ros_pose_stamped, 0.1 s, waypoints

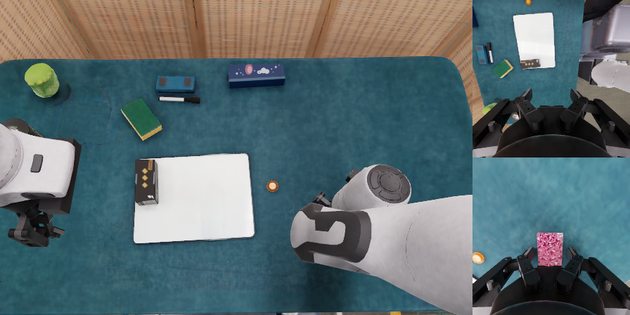R 381 -259 14, -1 0 -100, -62 -79 0, 74. L 335 262 315, 0 0 -100, -100 -4 0, 85. Camera 213 -19 857, 37 0 -93, 4 -100 1
right_pose: {position: {x: 0.3810, y: -0.2586, z: 0.0136}, orientation: {x: -0.945, y: 0.327, z: 0.004, w: 0.001}}
right_gripper: {position: 0.0738}
left_pose: {position: {x: 0.3347, y: 0.2623, z: 0.3147}, orientation: {x: -0.721, y: 0.693, z: 0.000, w: 0.002}}
left_gripper: {position: 0.0849}

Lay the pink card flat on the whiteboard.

right_pose: {position: {x: 0.3814, y: -0.2584, z: 0.0129}, orientation: {x: -0.947, y: 0.321, z: 0.002, w: -0.001}}
right_gripper: {position: 0.0338}
